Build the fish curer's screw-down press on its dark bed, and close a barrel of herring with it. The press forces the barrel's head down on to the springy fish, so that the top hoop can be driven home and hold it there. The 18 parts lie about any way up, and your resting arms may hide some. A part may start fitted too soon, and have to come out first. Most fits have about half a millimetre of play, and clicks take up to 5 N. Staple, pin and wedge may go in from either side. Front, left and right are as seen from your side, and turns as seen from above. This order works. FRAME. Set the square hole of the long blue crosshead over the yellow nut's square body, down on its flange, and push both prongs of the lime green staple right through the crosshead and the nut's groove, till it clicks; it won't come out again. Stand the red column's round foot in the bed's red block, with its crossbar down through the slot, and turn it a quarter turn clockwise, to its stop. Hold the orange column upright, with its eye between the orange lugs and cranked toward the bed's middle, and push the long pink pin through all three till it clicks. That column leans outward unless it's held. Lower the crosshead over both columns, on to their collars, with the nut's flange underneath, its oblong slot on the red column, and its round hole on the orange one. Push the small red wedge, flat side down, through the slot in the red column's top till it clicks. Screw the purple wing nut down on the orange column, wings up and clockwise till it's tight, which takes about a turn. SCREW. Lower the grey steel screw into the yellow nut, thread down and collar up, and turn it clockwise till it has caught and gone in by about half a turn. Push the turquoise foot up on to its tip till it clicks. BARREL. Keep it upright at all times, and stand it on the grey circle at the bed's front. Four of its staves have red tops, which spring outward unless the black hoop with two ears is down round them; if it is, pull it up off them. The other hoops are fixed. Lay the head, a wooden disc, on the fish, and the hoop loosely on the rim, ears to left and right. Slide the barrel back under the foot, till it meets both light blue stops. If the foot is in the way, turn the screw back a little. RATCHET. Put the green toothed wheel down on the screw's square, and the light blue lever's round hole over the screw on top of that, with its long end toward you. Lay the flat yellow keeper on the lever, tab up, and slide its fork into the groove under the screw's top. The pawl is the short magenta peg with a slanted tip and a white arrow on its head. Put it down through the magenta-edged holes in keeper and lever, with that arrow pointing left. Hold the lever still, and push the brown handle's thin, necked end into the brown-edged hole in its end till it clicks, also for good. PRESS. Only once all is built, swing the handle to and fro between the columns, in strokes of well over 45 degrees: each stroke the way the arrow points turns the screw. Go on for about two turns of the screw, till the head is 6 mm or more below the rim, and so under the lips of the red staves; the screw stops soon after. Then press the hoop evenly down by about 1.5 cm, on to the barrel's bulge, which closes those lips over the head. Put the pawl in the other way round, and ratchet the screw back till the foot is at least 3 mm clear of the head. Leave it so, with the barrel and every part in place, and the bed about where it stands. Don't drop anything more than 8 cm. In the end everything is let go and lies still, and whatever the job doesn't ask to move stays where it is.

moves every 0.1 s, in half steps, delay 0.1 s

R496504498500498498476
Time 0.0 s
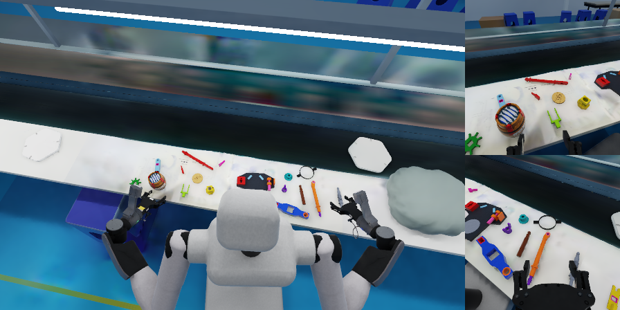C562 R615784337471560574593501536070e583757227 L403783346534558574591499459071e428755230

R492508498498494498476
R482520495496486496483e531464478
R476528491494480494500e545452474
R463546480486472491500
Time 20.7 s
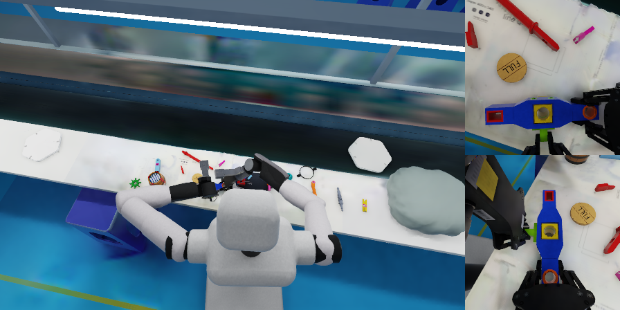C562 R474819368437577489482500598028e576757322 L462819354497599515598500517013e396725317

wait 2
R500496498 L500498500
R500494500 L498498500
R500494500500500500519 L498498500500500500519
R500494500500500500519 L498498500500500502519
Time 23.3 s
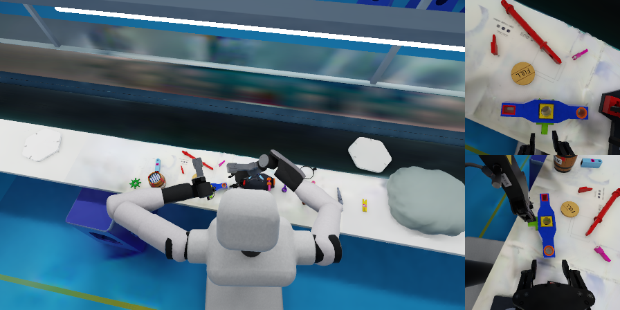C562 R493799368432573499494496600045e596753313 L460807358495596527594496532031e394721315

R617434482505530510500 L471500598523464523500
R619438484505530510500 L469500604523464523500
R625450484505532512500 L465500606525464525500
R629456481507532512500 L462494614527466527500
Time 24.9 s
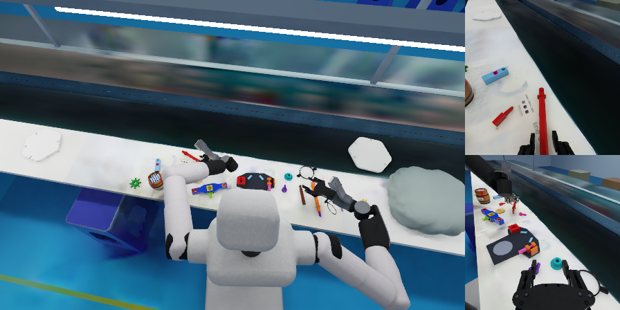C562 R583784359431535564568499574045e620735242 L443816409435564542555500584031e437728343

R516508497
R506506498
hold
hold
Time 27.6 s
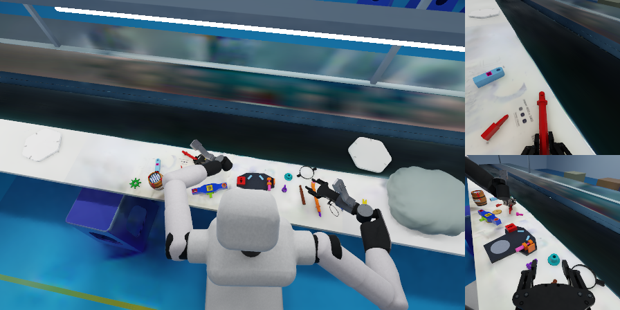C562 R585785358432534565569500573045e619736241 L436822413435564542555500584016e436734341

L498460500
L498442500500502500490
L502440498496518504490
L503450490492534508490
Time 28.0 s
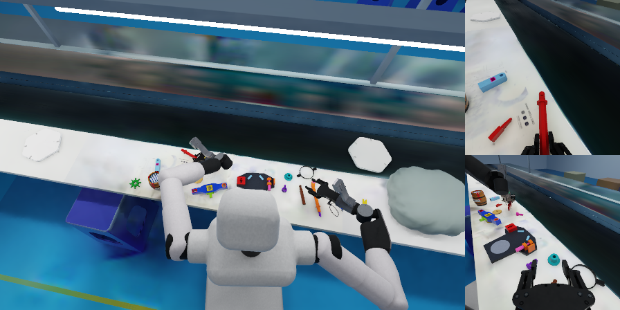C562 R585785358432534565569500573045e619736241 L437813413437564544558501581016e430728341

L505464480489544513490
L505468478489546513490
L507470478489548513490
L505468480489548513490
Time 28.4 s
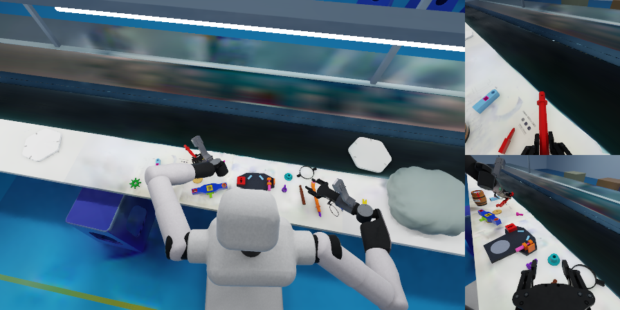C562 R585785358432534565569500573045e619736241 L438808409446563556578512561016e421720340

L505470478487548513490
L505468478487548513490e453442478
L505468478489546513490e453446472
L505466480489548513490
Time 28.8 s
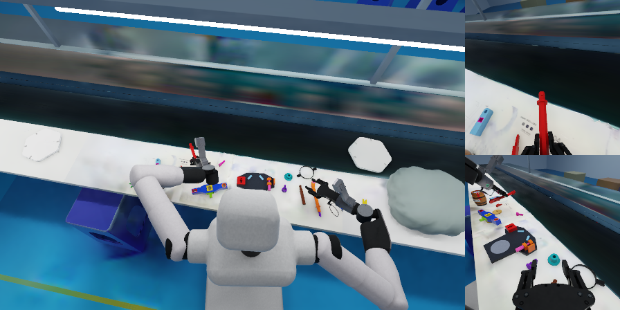C562 R585785358432534565569500573045e619736241 L440802405462564567593524529016e411710335

L505470476489546513490
L503468476489546513490
L503468478489546513490e432488431
L501466480489546513490e430500419
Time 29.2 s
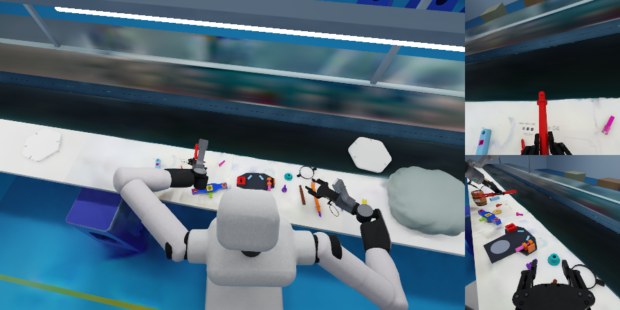C562 R585785358432534565569500573045e619736241 L442795400483568571593535488016e400701326

L501472476489544511490
L503468476489544511490
L503468478491544514490e456500428
L505468482493544516490e460512428
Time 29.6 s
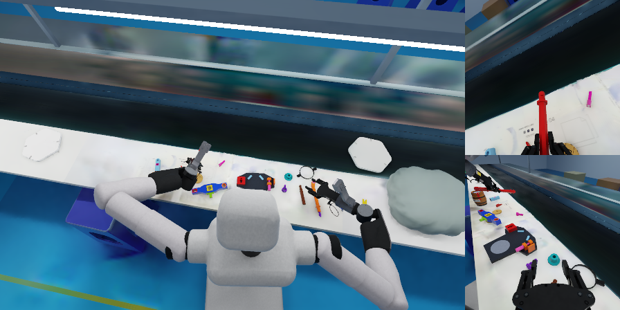C562 R585785358432534565569500573045e619736241 L444791396499573568582540459016e390699313

L507478482495542516490
L509480484497544518490
L513486485503544522490
L515490487507540524490e489514475
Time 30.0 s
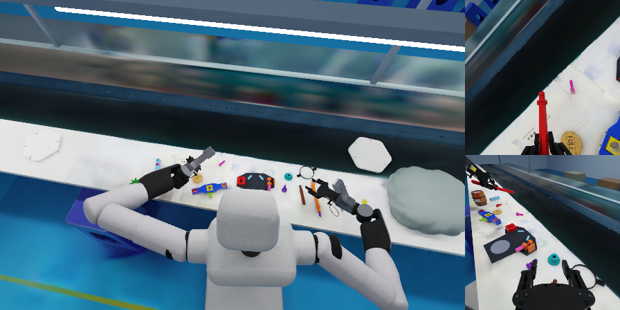C562 R585785358432534565569500573045e619736241 L446787392512575565554550432016e385700303

L519498483507540526490e491520478
L519500485509540526490
L521502485509540526490
L521500487509540526490
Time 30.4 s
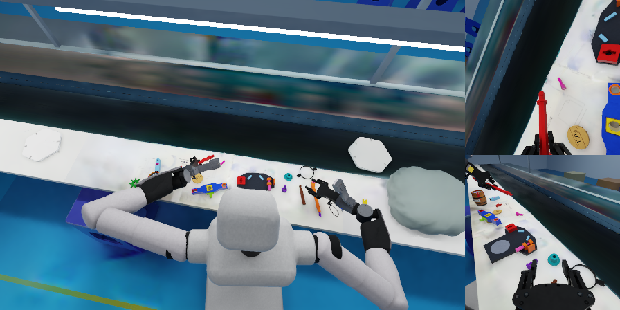C562 R585785358432534565569500573045e619736241 L450786390516574565526561425016e384701300

L523500487509542526490e495512486
L523498487509542526490e493516484
L519502485509540524490
L521500487509540524490
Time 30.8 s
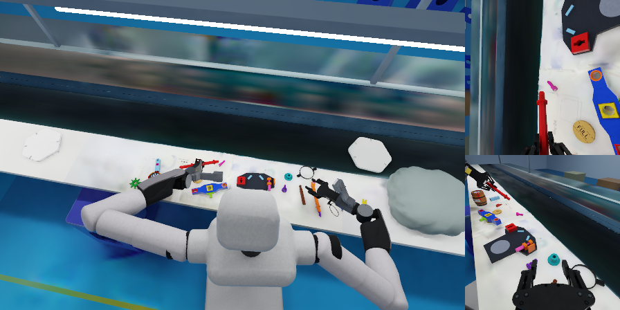C562 R585785358432534565569500573045e619736241 L455786387523573565486568428016e383702299

L521500487509540526490
L525498489509542528490e500508498
L533498488510540530490e502510508
L539498488510536530490
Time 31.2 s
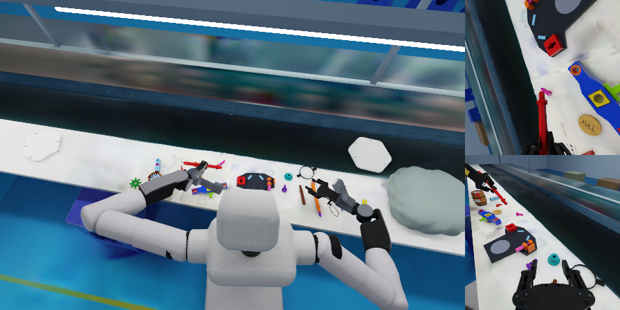C562 R585785358432534565569500573045e619736241 L459786385526574562456567440016e384702300

L555500485508536532490
L563498487508536534490
L573496488510534538490
L577496488510532540490e555494591
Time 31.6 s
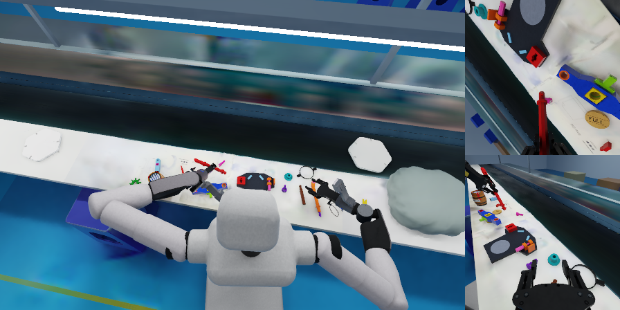C562 R585785358432534565569500573045e619736241 L469787382523576560428555457016e389701310

L585496488510534540490e569496595
L587498488508532538490
L587498488508532538490
L586494492510532540490
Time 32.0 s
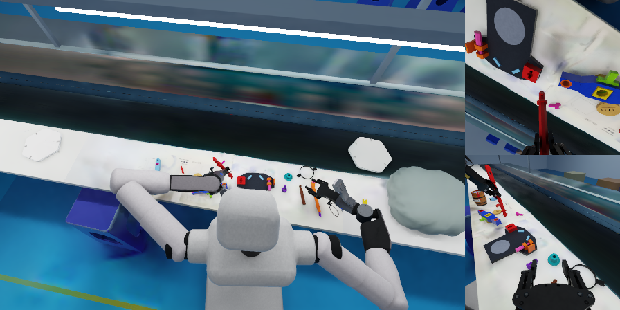C562 R585785358432534565569500573045e619736241 L484787379514579560408533478016e403698328

L584494494512532539490
L586492494512532539490
L566510495508524530490
L548526500505518518490
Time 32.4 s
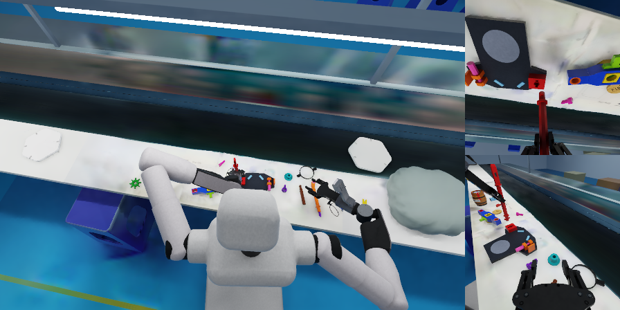C562 R585785358432534565569500573045e619736241 L501787377505577563400504502016e427693343

L520532501503508510490
L506528500e532498508
L502514500e518492503
L500502504
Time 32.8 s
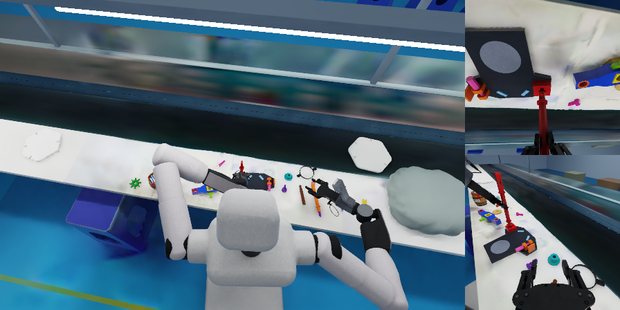C562 R585785358432534565569500573045e619736241 L504793376503577564400500505016e436694346

L502498504
L500498504
L502498504
L502498504
L502498504
hold
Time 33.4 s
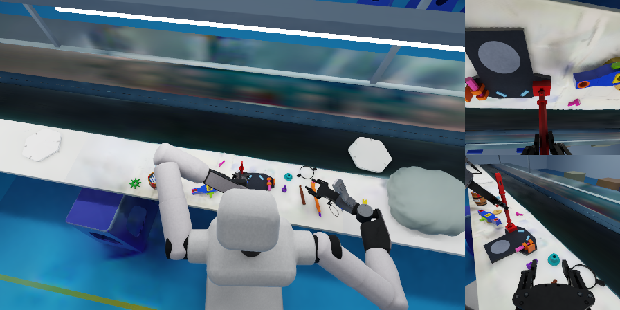C562 R585785358432534565569500573045e619736241 L504793377503577564400500505016e436693346

hold
L500502502
L498504502
L496506500502500498490
L496510500
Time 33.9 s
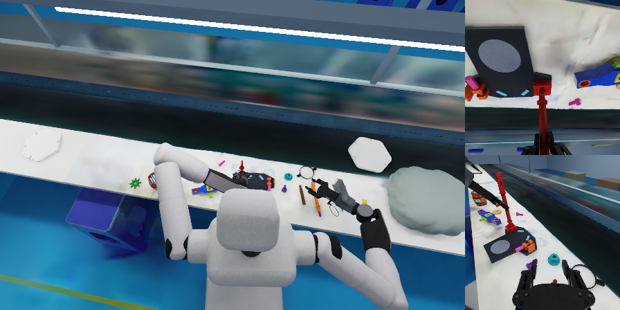C562 R585785358432534565569500573045e619736241 L504793378504576565400501505016e437693346

L496512496e510496501
L498510496e512494501
L498508500
L500500500
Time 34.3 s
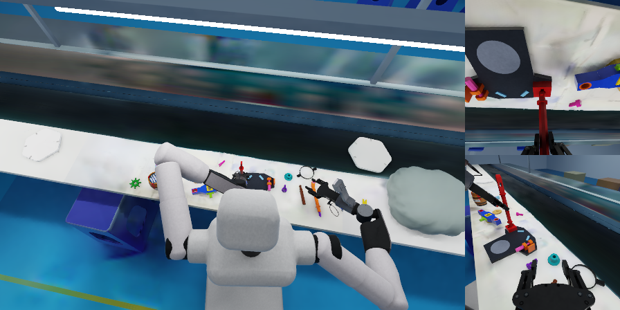C562 R585785358432534565569500573045e619736241 L503794377504576565400501505016e437693346

hold
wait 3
L500498500
hold
L500500498
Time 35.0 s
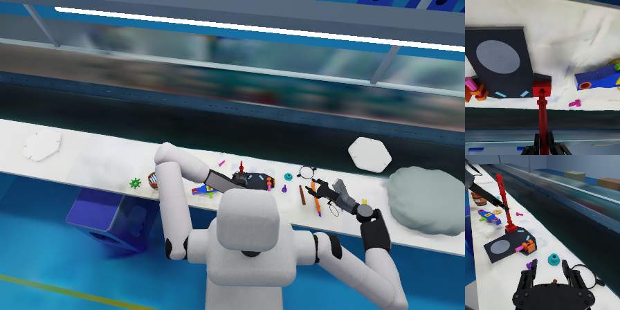C562 R585785358432534565569500573045e619736241 L504794377504576565400501505016e438693346

L498502496502502500490
L498506496
L498510496
L500510498
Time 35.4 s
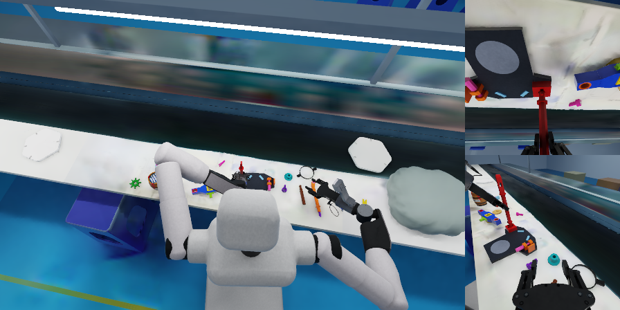C562 R585785358432534565569500573045e619736241 L503795377505575566400501506016e438693346

L500506500
L502508500
L502510500
L500510500
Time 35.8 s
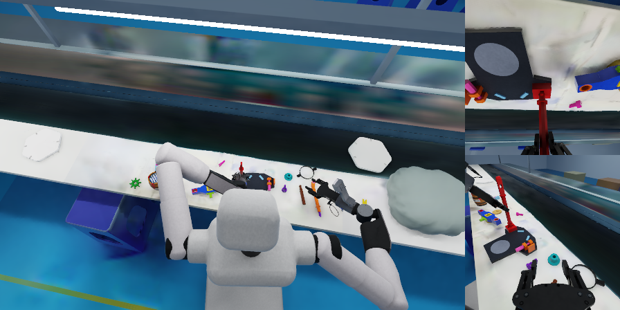C562 R585785358432534565569500573045e619736241 L503796377505575566400501506016e438694347

L500510500
L500508500
L500508500
L500508500
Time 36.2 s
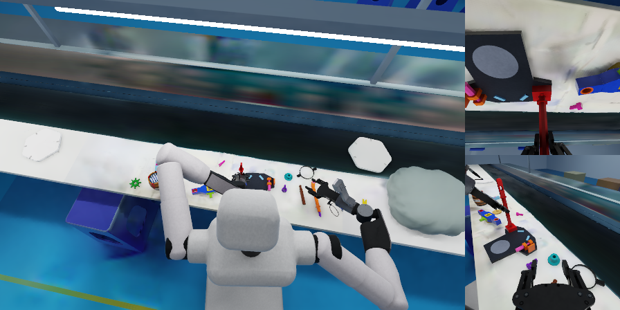C562 R585785358432534565569500573045e619736241 L503797377505575566400501506016e439695347

L500510500
L500510500
L500508500
L500508500
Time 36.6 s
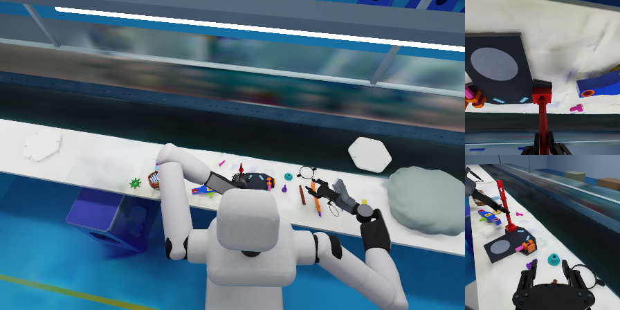C562 R585785358432534565569500573045e619736241 L503799377505575566400501506016e439696347

L500510500
L500508500
L500506500
hold
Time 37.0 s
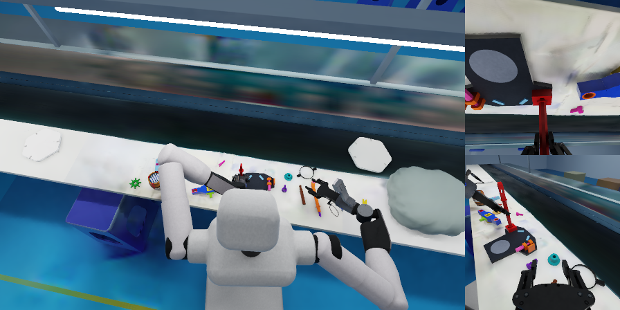C562 R585785358432534565569500573045e619736241 L503800377505575566400501506016e439697347

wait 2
L500502500500502500490
L500502500500506500490
L500500500498516500490
L500500498498522500490
L500500498500532500490e447500487
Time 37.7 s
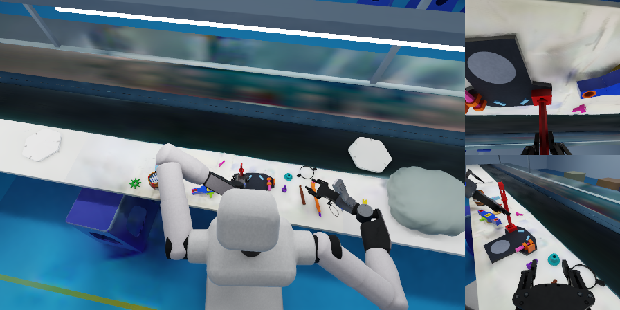C562 R585785358432534565569500573045e619736241 L503800377509576565401501513016e437696346

L500498498500538500490e433504481
L498500498498542500490
L498500498500548500490
L498498498500550500490e432498469
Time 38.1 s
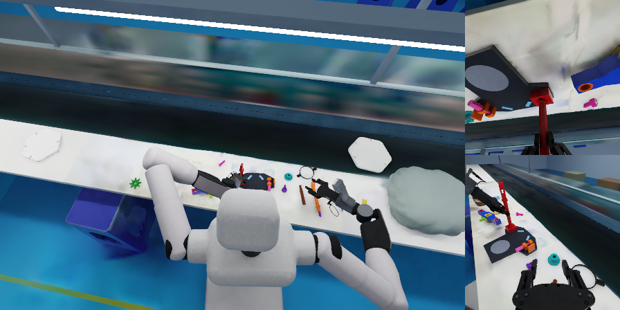C562 R585785358432534565569500573045e619736241 L504800377527576560409500541016e426694343

L496500498498548500490e428512466
L496500500498546498490
L498500502498548498490
L498500500500548500490e465508480
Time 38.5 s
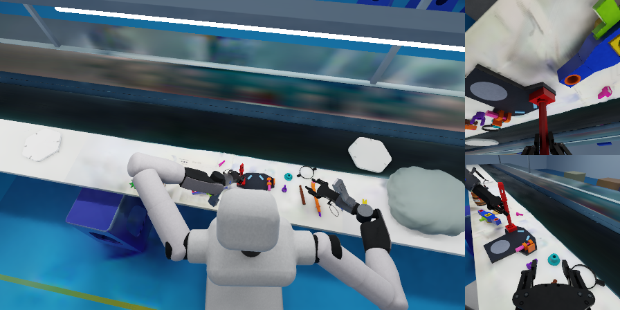C562 R585785358432534565569500573045e619736241 L504800377549576543433501575016e415694337

L498500500500548500490e465520482
L498500502498546498490
L498500502498548500490
L500500502500548500490e498518502
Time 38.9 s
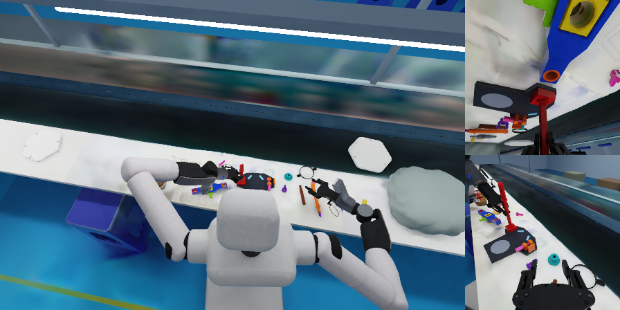C562 R585785358432534565569500573045e619736241 L504800377561576523464501593016e411695336

L500500502500548500490e498532502
L500500504498542498490
L500500504500540500490
L502500502500532500490
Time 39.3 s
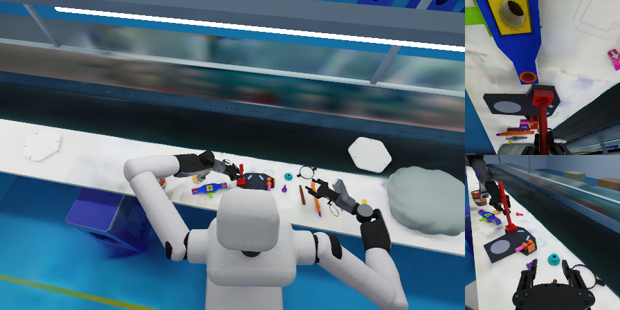C562 R585785358432534565569500573045e619736241 L504800376565576501497501600016e413699337

L502500502500526500490e508528508
L502500502500518500490e498530500
L502500502500508498490
hold
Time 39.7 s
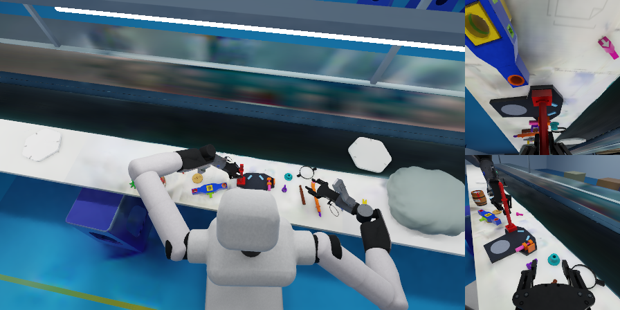C562 R585785358432534565569500573045e619736241 L504800377565576493510501599016e415701339

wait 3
L500498500
L498496500
L498496500500500500519
L500496500500500500519
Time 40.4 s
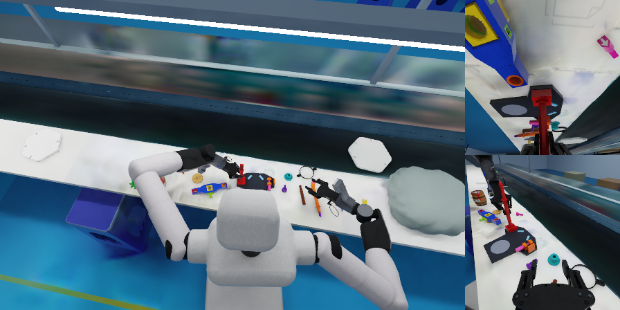C562 R585785358432534565569500573045e619736241 L504800376565576492511501599017e415702339

L500496500500500500516
hold
hold
hold
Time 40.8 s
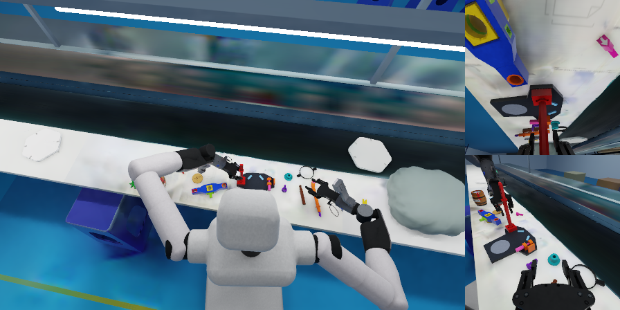C562 R585785358432534565569500573045e619736241 L503800376565576492511501599033e414701338

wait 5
L494494502
L488486503
L468466504500498500500
L450448501498496500500
L448470467490478507489e433490447
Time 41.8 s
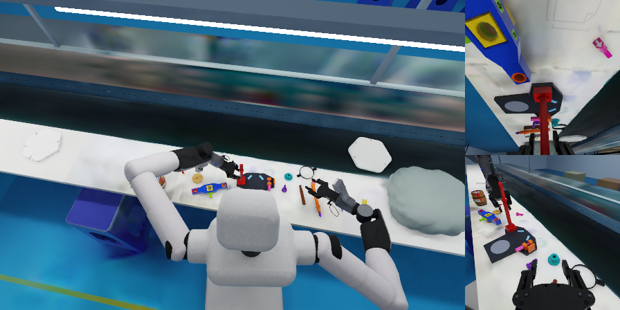C562 R585785358432534565569500573045e619736241 L498793376565576492510502599033e409699334

L458500428483460511489e423506434
L473518399478456509492
L477520401478456507500
L486522415478454507500
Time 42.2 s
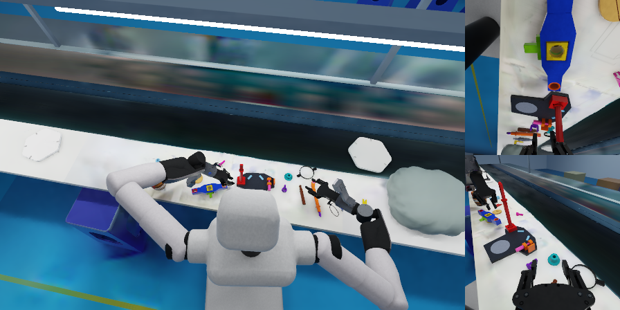C562 R585785358432534565569500573045e619736241 L491795364561579500482513598023e399699325

L496522424480454507500
L515522439480454507500
L528522451480454505500
L544524468482454505500e513546515
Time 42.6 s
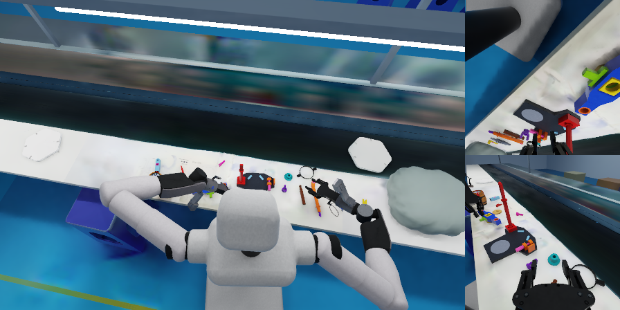C562 R585785358432534565569500573045e619736241 L491799351555583510449524582023e393704318

L557524477484454503500e526552531
L576524490484454501500
L586524502484454501500
L603524523486452501500
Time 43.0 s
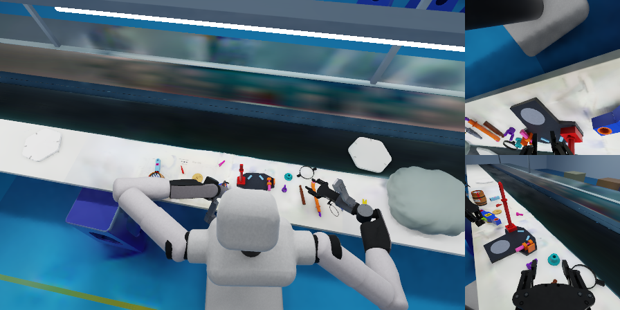C562 R585785358432534565569500573045e619736241 L505804349547586519420532552023e402714327

L614526534488452499500
L616524540490456499500e607580551
L610522540490460499500e606580535
L594516533490466497500
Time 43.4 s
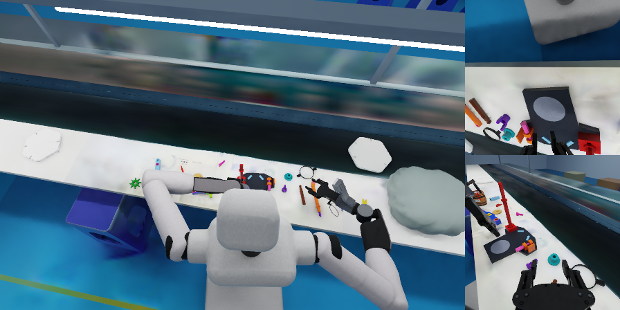C562 R585785358432534565569500573045e619736241 L524808356540588526409534524023e419724337

L576514528494474498500
L547510522496482500500
L531508512498488500500
L512506507498494500500
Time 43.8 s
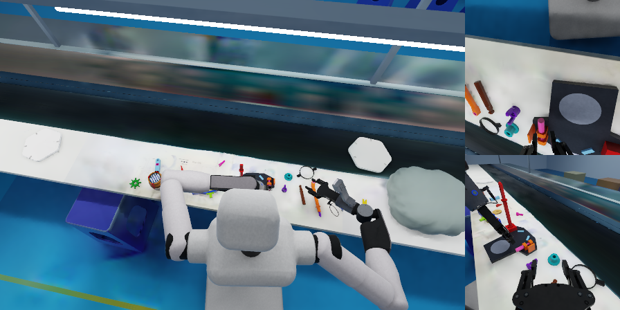C562 R585785358432534565569500573045e619736241 L537810361537589528407536507023e433732341

L504504502
hold
hold
hold
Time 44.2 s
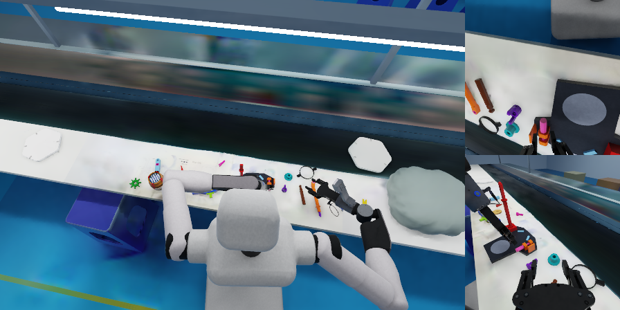C562 R585785358432534565569500573045e619736241 L538810362536589528407536506023e434733341

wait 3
L502506502
L504512504
L508522508
L510530509
L510532509
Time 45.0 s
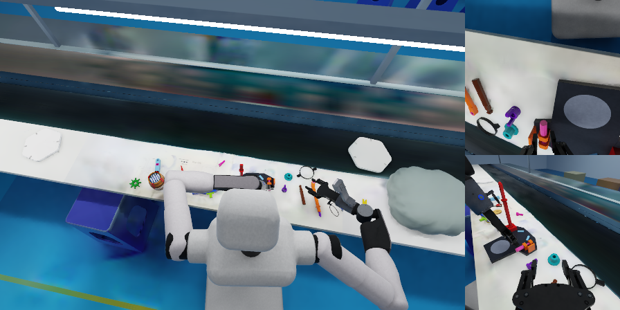C562 R585785358432534565569500573045e619736241 L540813363536589528407536505023e436734341

L510530507
L508524506
L506518504
L502510502
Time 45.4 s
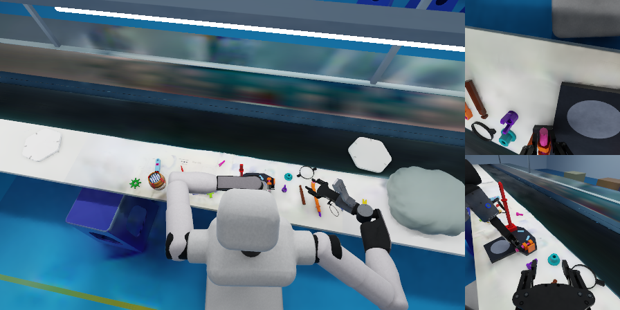C562 R585785358432534565569500573045e619736241 L542819365536589528407536505023e439736340

L500504502
L500500500502500500478
L500500500502500500478
L500500498500500500487
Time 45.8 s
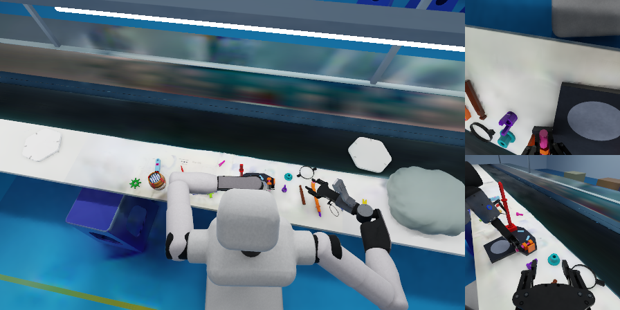C562 R585785358432534565569500573045e619736241 L542819365536589529407536505014e439737340

L500500498500500500487
L500500500500500500487
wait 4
L500500496
L502500492
L502500492
L499500490498502500490
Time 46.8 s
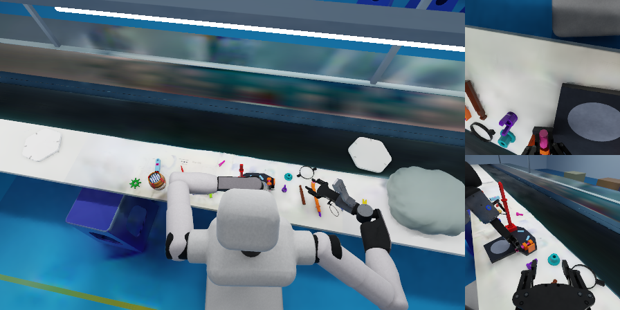C562 R585785358432534565569500573045e619736241 L542819365536589529407536505014e439737340

L499500490
L499500488
L502502492
L502502492
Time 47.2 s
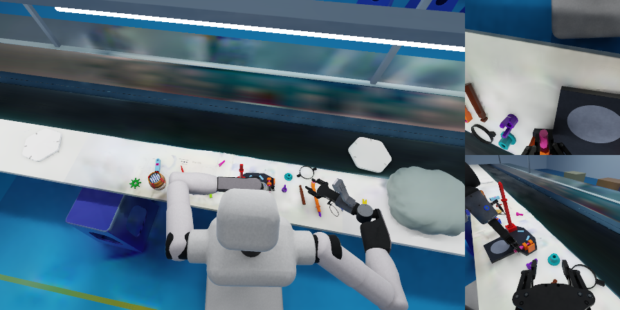C562 R585785358432534565569500573045e619736241 L542819363536589528407536506014e439737340

L499500490500498500490
L499500486
L499500488
L500500494
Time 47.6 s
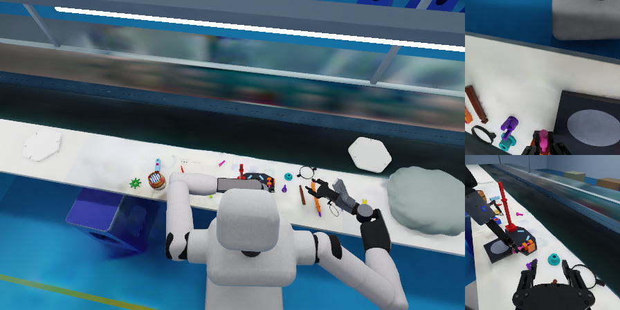C562 R585785358432534565569500573045e619736241 L542819361536589528407536505014e439737340

L500500494
L500500492
L499500490
L498500492500498500490
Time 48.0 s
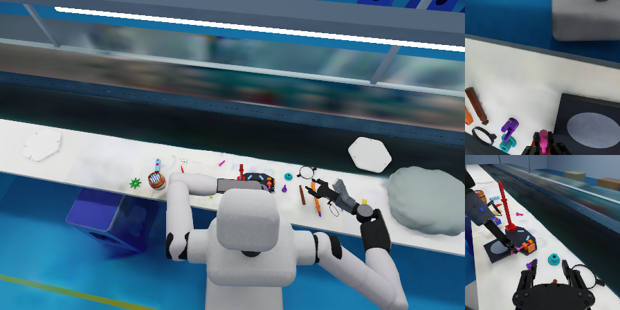C562 R585785358432534565569500573045e619736241 L541819360536589528407536505014e439737340

L498502494
L500502494
L498500492
L497500490
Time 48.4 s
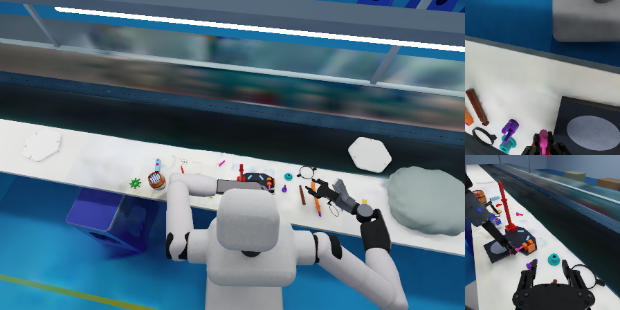C562 R585785358432534565569500573045e619736241 L541819358536589529407536504014e439738339

L497502490
L498502494
L498500494
L498500494
